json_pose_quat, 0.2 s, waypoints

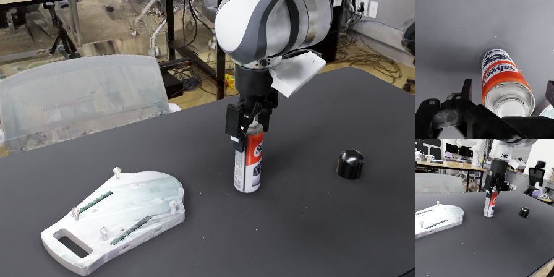R 527 27 116, 0 0 -100, -49 87 0, 86. Camera -139 426 611, 77 -35 -54, -42 -91 0
{"arm": {"position": [0.527, 0.027, 0.116], "rotation": [0.002, 0.256, -0.967, 0.000], "gripper": 0.086}}

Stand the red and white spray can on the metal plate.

{"arm": {"position": [0.533, 0.027, 0.110], "rotation": [0.001, 0.256, -0.967, -0.001], "gripper": 0.045}}
